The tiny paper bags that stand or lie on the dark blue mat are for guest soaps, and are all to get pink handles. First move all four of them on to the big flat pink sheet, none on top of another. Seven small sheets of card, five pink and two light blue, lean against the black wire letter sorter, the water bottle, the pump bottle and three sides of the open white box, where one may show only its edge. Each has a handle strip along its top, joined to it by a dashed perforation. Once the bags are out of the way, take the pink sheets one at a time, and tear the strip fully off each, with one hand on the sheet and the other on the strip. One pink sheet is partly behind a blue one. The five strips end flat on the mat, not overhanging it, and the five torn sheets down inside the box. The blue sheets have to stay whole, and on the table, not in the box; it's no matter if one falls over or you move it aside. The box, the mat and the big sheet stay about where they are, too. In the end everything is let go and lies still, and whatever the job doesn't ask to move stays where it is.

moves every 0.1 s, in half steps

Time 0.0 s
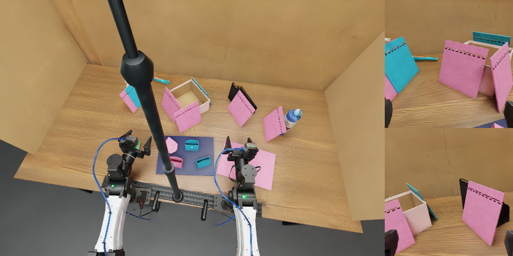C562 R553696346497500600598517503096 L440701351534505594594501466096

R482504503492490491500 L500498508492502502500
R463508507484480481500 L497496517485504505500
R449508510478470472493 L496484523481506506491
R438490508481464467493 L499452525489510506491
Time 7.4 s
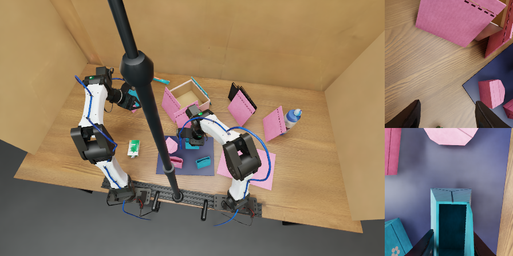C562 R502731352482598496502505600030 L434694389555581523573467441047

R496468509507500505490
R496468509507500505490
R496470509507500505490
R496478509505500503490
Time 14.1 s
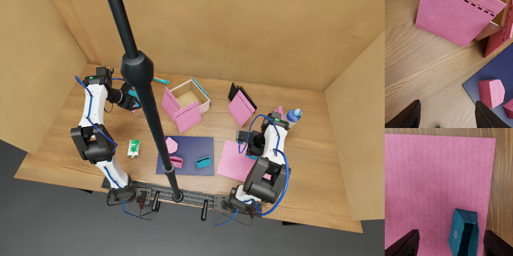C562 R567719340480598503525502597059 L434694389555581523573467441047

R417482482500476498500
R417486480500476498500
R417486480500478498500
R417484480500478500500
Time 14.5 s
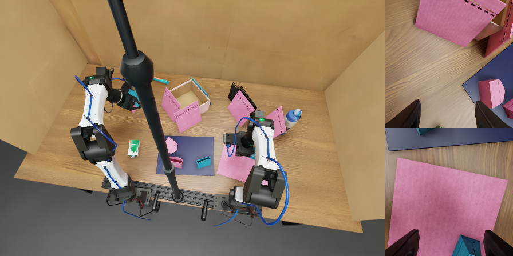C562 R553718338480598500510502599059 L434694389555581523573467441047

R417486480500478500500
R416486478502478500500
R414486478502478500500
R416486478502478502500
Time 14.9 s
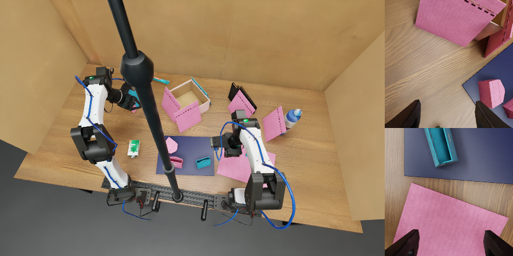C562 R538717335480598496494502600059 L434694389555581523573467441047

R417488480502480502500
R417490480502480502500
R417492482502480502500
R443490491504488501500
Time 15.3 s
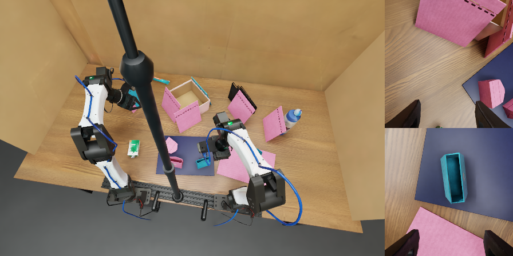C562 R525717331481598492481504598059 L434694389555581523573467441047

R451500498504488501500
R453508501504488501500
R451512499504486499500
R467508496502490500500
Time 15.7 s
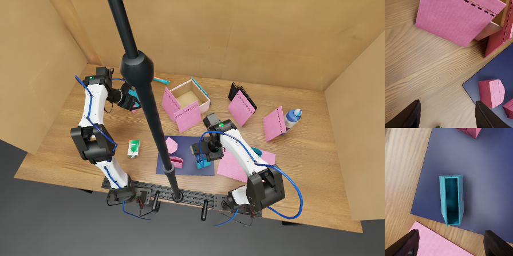C562 R518718331481598492474503596059 L434694389555581523573467441047

R481514498
R490520500
R493524495
R495522493500496498500
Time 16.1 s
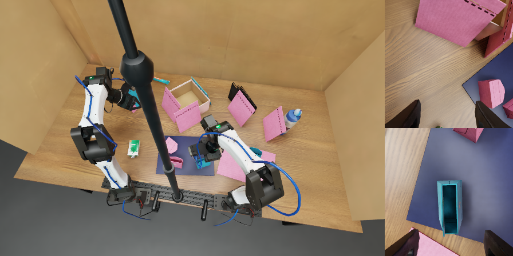C562 R517722331480598492473502596059 L434694389555581523573467441047

R495518495
R493518497
R493518497
R493516495
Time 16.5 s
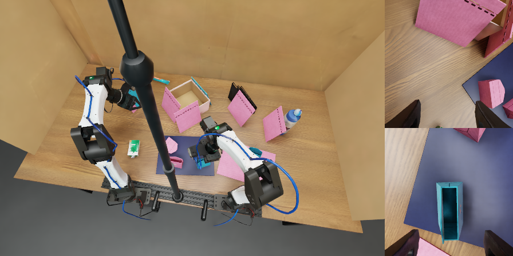C562 R516725331480598492472502596059 L434694389555581523573467441047

R495510495
R495504497
R498502498
R496502499
R496500499
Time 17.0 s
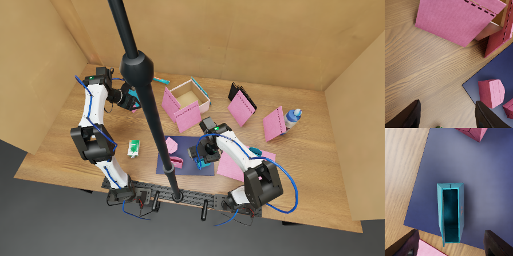C562 R516725331481598492472503596059 L434694389555581523573467441047

R497500496
R498500498
hold
hold
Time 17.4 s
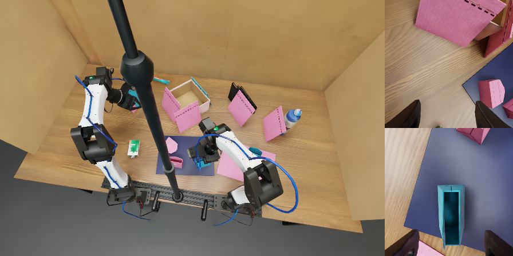C562 R515725330481598491471503596059 L434694389555581523573467441047

hold
hold
R502528502502498500500
R502556500502496500500
R505574493497496496495
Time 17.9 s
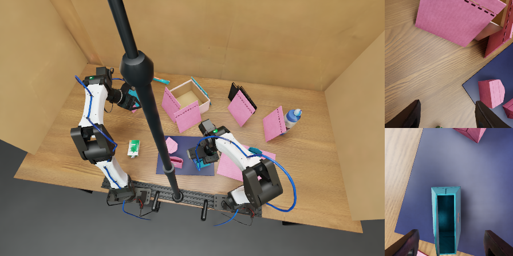C562 R515731331480598494471500596058 L434694389555581523573467441047

R506578491495494497495
R505558493495494497491
R505538493497494496493
R502518498
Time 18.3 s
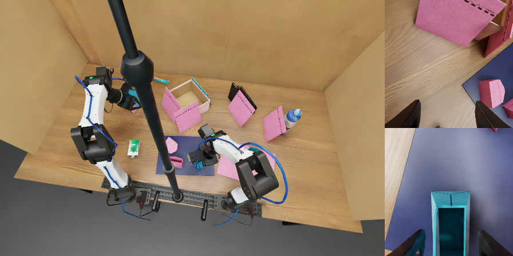C562 R515740330481598492471502596048 L434694389555581523573467441047

R502510498
R502506498
R502506498
R502504498498496500472
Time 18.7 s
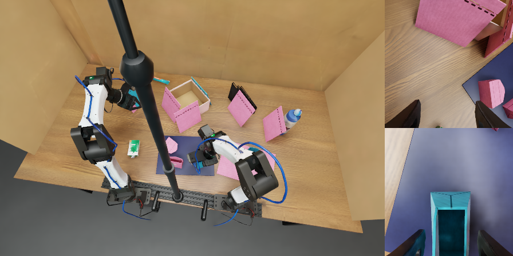C562 R515741330481598493470502595041 L434694389555581523573467441047

R502504498498496500472
R502498498500498500487
R502492498500498500491
R502470498500500500491
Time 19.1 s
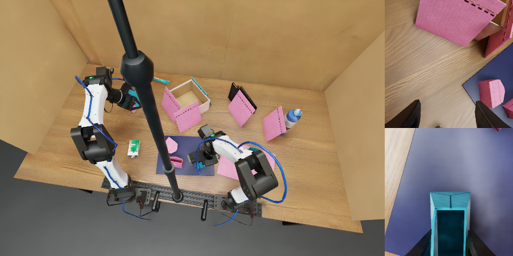C562 R516741330482598492469502595029 L434694389555581523573467441047

R502446500500500500491
R497420507
R490402522511500506490
R490424522512500508490
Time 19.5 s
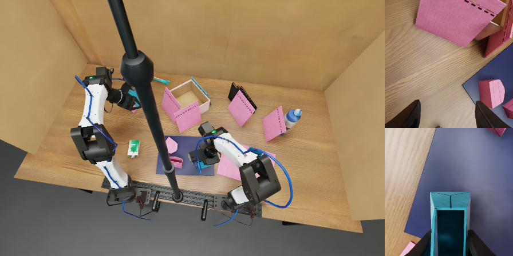C562 R517732328483598489469506595029 L434694389555581523573467441047

R492454520509500506490
R494474511507500505490
R496478511505500503490
R496478511505500503490
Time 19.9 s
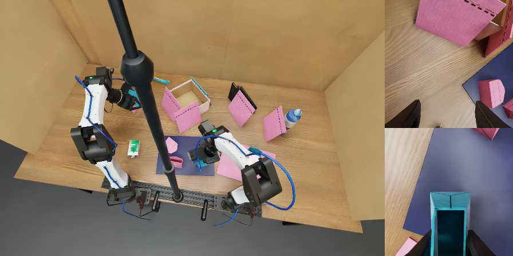C562 R516730329483598490469504595029 L434694389555581523573467441047

R496478511505500503490
R496482511505500503490
R499488506
R498492502
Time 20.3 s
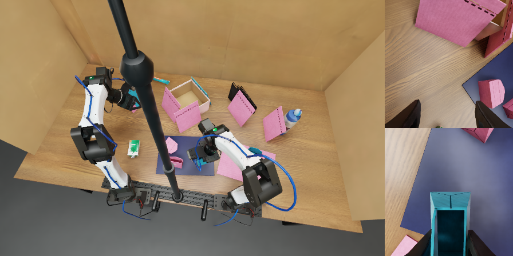C562 R516728330482598492468502595029 L434694389555581523573467441047

R498496500
hold
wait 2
R527502495500512502490
R555502489500524502490
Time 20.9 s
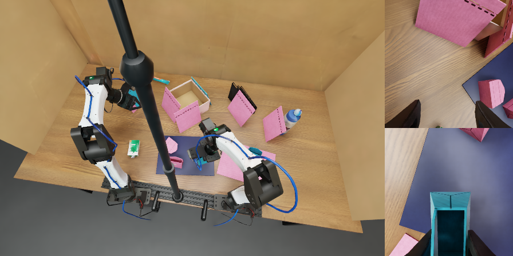C562 R517726331481598494471500596029 L434694389555581523573467441047

R577508479498532500490
R582516470494532499490
R581520468492532500490
R579520468492532500490
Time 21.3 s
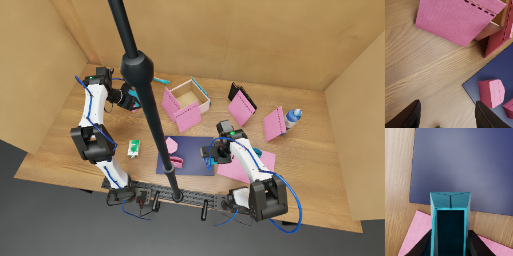C562 R531726329480598500492499600029 L434694389555581523573467441047

R579520468492530500490
R577522468492530502490
R575522469494530501490
R575522467494528501490
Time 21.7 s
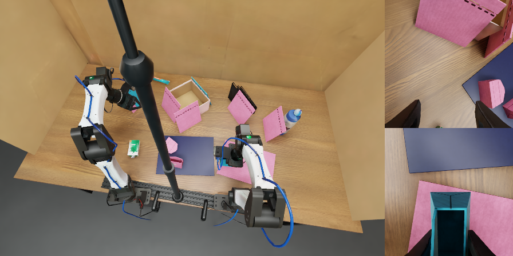C562 R546726327480598504514499599029 L434694389555581523573467441047

R573520465494528501490
R573520465492526502490
R571522466494526501490
R571522466494524501490
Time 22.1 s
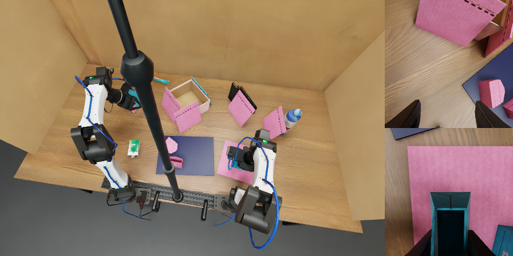C562 R560727324482598508534499594029 L434694389555581523573467441047

R568524464494524501490
R569526466495524503490
R565536469493526504490
R556540473493524505490
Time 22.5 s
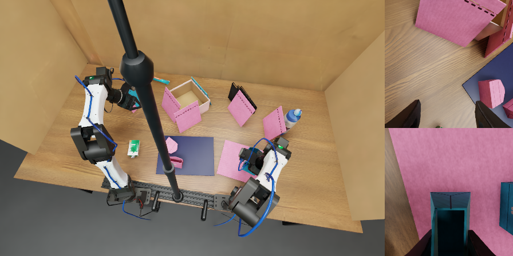C562 R573729320484598510551499586029 L434694389555581523573467441047

R539536480495518505490
R521542482495510505490
R507548486497506505490
R499552486495506507490
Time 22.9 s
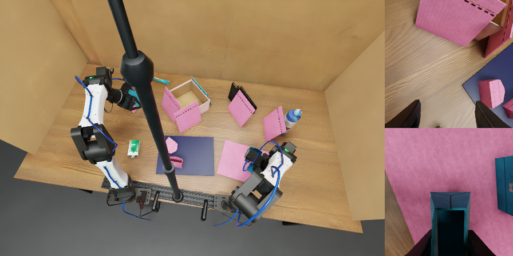C562 R579733319486598512557498582029 L434694389555581523573467441047

R495546485493506507490
R493540487493504507490
R491536487495504507490
R489538488495504507490
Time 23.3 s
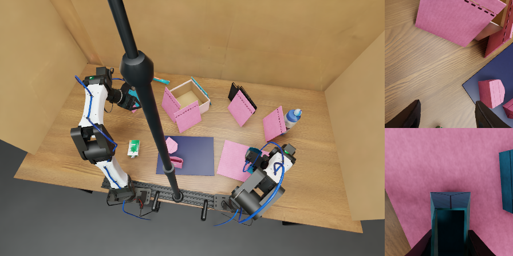C562 R580736319486598513558498581029 L434694389555581523573467441047

R487538486495504507490
R487538486493502507490
R487532486493502507490
R487526488495502507490
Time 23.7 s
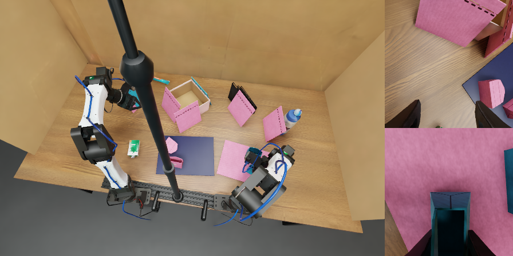C562 R580739319485598512559499581029 L434694389555581523573467441047

R487522488495502507490
R487522488495502507490
R487520488495502507490
R487520488495502507490
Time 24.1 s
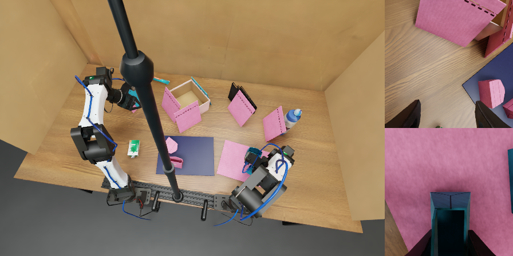C562 R579740318484598511559500581029 L434694389555581523573467441047

R490516492497502505490
R493508495498502502531
R496502499498502502531
R498500500500502502518
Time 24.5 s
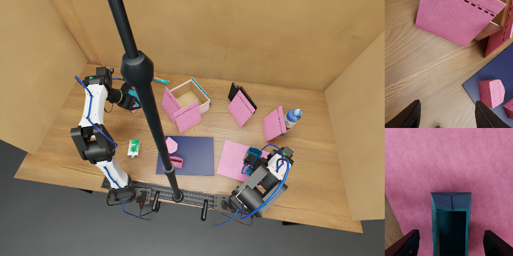C562 R578741317483598510559502581059 L434694389555581523573467441047

hold
hold
hold
R500472498
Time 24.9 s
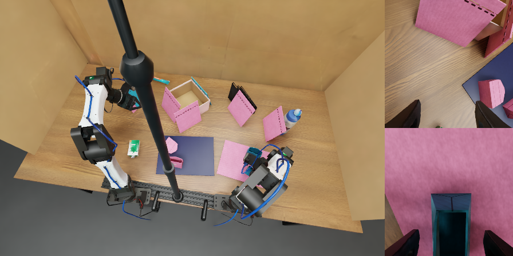C562 R578741317482598510559503580059 L434694389555581523573467441047

R500444498
R507418507
R520406517508498490500
R501414516506496491500
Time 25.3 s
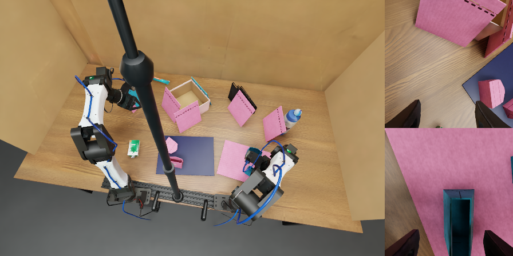C562 R577731316480598508560505580059 L434694389555581523573467441047

R483422516502494491500
R459436518500492492500
R447446523498490492500
R438458518499492494500
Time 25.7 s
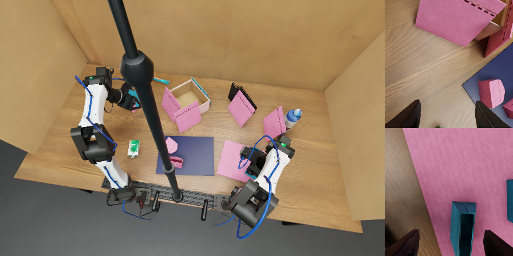C562 R568722318479598506553506584059 L434694389555581523573467441047

R438464518497494495500
R434470517497494496500
R432474517498496498500
R430478516500496498500
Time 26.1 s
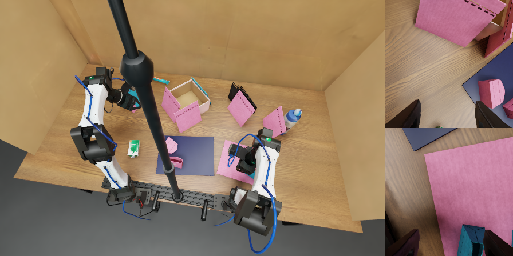C562 R555720320478598501546510588059 L434694389555581523573467441047

R428478518500496500500
R426478519502496500500
R425478521502498502500
R420478520503498504500
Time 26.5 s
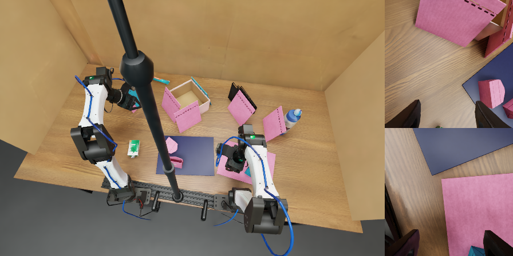C562 R543719321478598496539512591059 L434694389555581523573467441047

R420480526503498504500
R419480524503498504500
R417480525503498505500
R417478523505496505500
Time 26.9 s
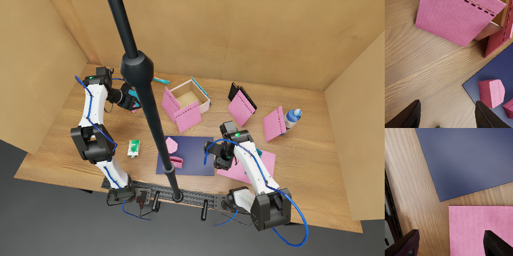C562 R530718323478597494533513593059 L434694389555581523573467441047

R415478523505496505500
R414478521505496505500
R415476523507496503500
R414476521507496503500
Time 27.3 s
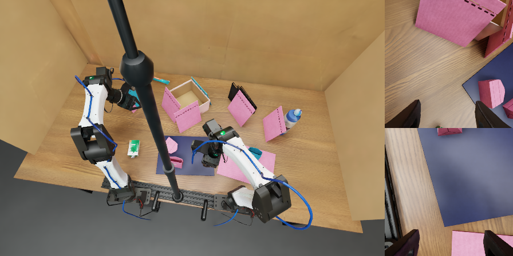C562 R516716325477597493528514595059 L434694389555581523573467441047

R415476523509498502500
R417480523511498502500
R417480523512498500500
R417484523512498498500
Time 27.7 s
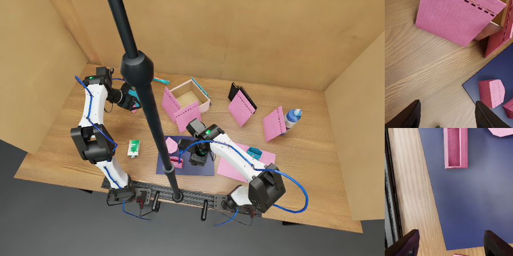C562 R502715326476597494524512596059 L434694389555581523573467441047

R417486525512498498500
R417492525514498497500
R417498525516498497500
R445496521514500499500
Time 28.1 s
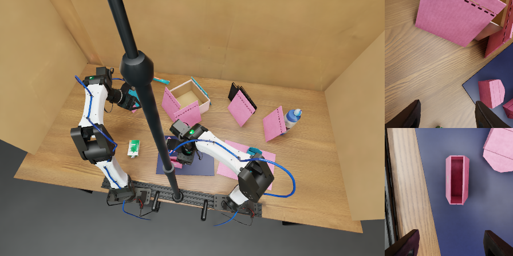C562 R489717328478597495521509597059 L434694389555581523573467441047

R453502519512500498500
R455504521512498498500
R449508520512496498500
R464502515512498498500
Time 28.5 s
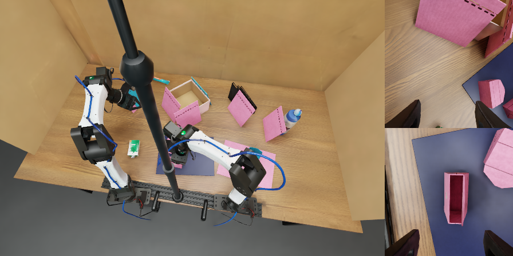C562 R484720329480598497520508598059 L434694389555581523573467441047

R474502515512500500500
R481504516511500502500
R484510513510498500500
R491516508507498496500
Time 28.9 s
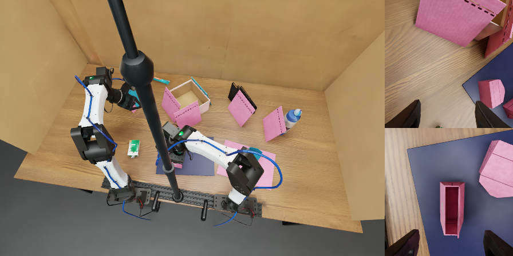C562 R481721331478598500520505598059 L434694389555581523573467441047

R496520503505498495500
R498522500505498495500
R496522501505498495500
R496518501505498495500
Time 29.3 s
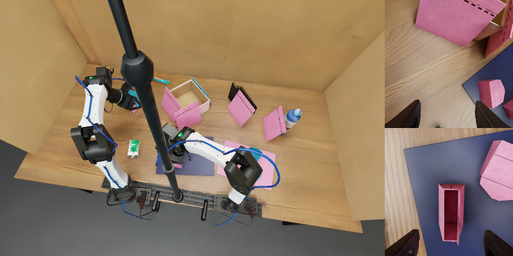C562 R480724331478598500520505598059 L434694389555581523573467441047

R498514502
R500508502
R498504502
R498504500
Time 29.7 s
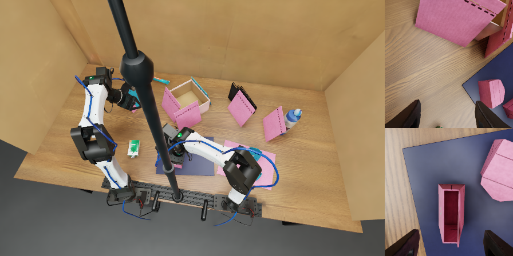C562 R480725331479598500520504598059 L434694389555581523573467441047

R498504502
R500504502
hold
hold
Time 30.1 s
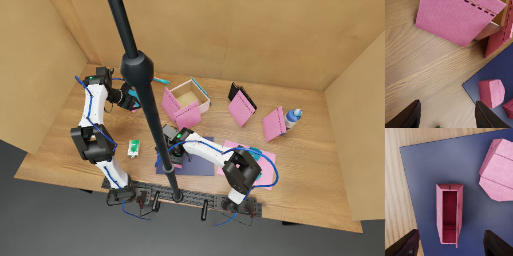C562 R480725331480598502520502598059 L434694389555581523573467441047

hold
hold
hold
R499528496
R499556496498502502500
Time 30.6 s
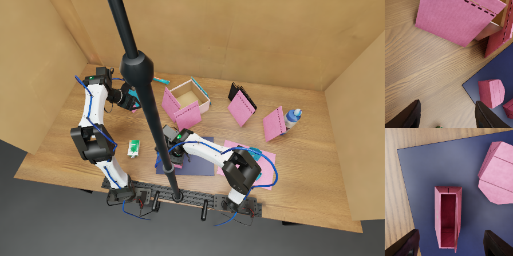C562 R480728332479598503519501598059 L434694389555581523573467441047

R503576493498504498496
R505578493495504497500
R505556495498504498490
R505534497498502498492
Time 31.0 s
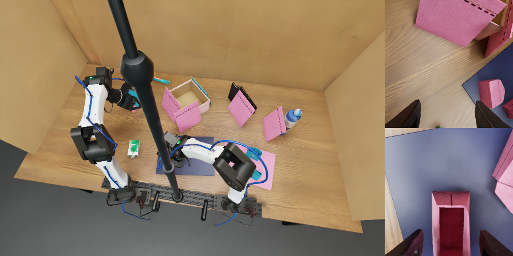C562 R480740331480598502521502598050 L434694389555581523573467441047

R502514500
R498504500
hold
R500500500
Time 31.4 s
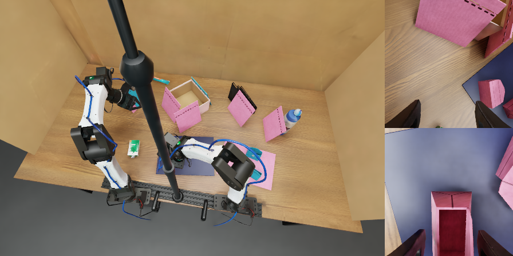C562 R480741331480598502521502598048 L434694389555581523573467441047

R500500500500502500472
R500500500500502500472
R500494500500502500487
R500490500500500500491
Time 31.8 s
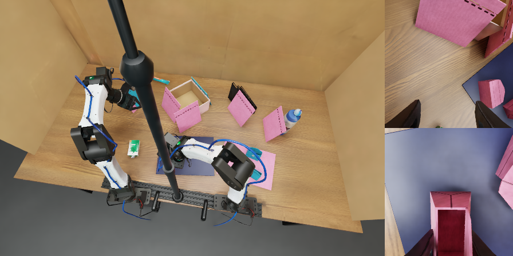C562 R480741331480598502521502598030 L434694389555581523573467441047

R500468500500500500491
R500444500500500500491
R495416505
R484394511506500509490
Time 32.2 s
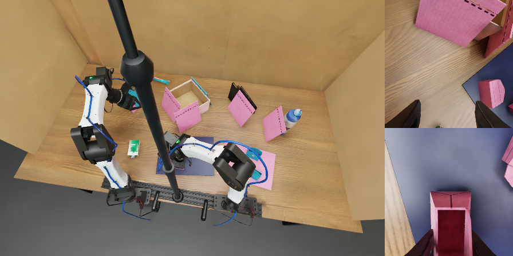C562 R483737329486599498522505598030 L434694389555581523573467441047

R479408516509500515490
R480436514509500515490
R487462509506500509490
R491468506504500507490
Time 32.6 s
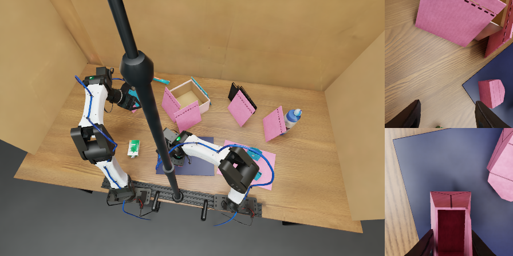C562 R481731330483598501521503598030 L434694389555581523573467441047

R491468506504500507490
R491468506504500507490
R491470506504500507490
R493478505503500505490
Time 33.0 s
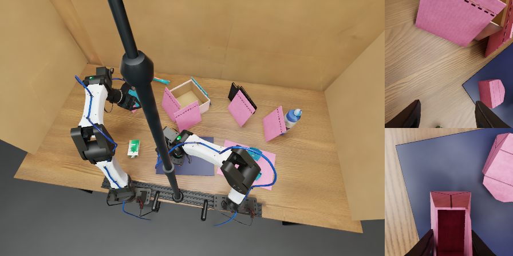C562 R480728331480598502521502598030 L434694389555581523573467441047

R496490503
hold
hold
hold
